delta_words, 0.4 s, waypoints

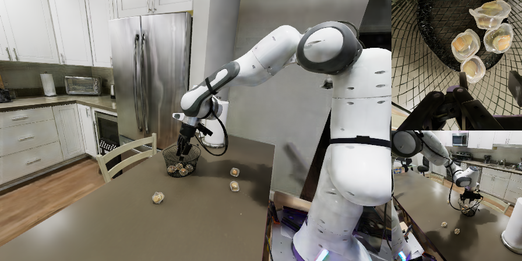R -53 392 716, -24 96 -11, 34 -3 -94, 49. Camera 483, 2 33 94, 100 -7 0

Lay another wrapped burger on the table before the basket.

R left 19 down 22 near 1 tipaway 1 tipleft 1 close 1
